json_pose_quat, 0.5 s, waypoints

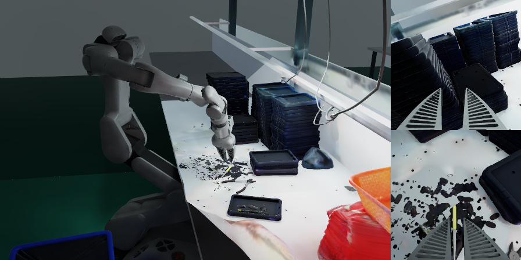R 554 9 65, 4 45 -89, 100 -8 1, 22. L 309 407 223, 82 44 -36, 34 -89 -31, 41. Camera 1001 -1668 841, -32 88 -34, 94 34 0
{"right": {"position": [0.554, 0.009, 0.065], "rotation": [0.156, -0.714, -0.660, -0.175], "gripper": 0.022}, "left": {"position": [0.309, 0.407, 0.223], "rotation": [0.226, -0.822, -0.064, -0.518], "gripper": 0.041}}

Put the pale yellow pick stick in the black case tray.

{"right": {"position": [0.553, 0.031, 0.018], "rotation": [0.158, -0.711, -0.664, -0.169]}, "left": {"position": [0.309, 0.408, 0.223], "gripper": 0.042}}
